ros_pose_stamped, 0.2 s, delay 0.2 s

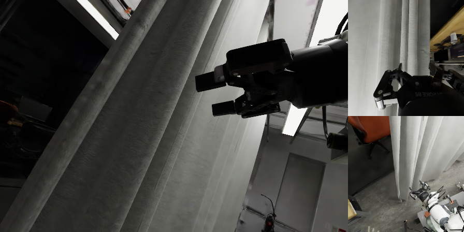R 389 241 557, 89 14 -43, -16 99 -2, 88. Camera 247 456 462, 64 -74 20, -74 -54 39
pose: {position: {x: 0.3886, y: 0.2415, z: 0.5573}, orientation: {x: -0.073, y: 0.842, z: 0.036, w: 0.533}}
gripper: {position: 0.0878}

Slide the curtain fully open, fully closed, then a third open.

pose: {position: {x: 0.3928, y: 0.2452, z: 0.5606}, orientation: {x: -0.067, y: 0.840, z: 0.039, w: 0.537}}
